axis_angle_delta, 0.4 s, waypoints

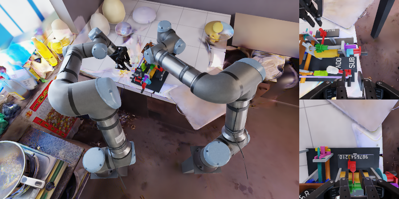R 626 -81 176, 0 0 -100, -89 46 0, 26. L 594 147 193, -11 -51 -86, -88 46 -15, 30. Camera -122 18 1068, 47 0 -89, -4 -100 -2

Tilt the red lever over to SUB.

right position: 0.0 0.0 0.0; gripper: 2.7
left position: 3.0 -2.3 -1.2; rotation: 0.47 0.88 0.00 13.1; gripper: 2.9
